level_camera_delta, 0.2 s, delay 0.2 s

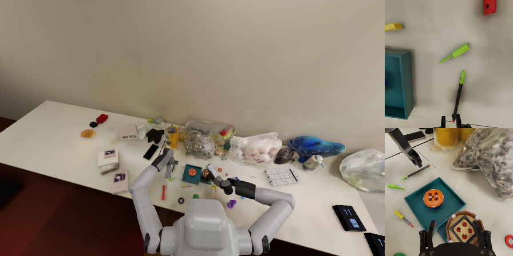R 130 1134 487, -46 64 61, 80 0 60, 70. L -135 1212 609, 13 97 20, -99 11 12, 19. Camera 1269, 2 76 65, 100 -2 0

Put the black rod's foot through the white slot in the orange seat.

R500500500500500500499 L490503507510516510499
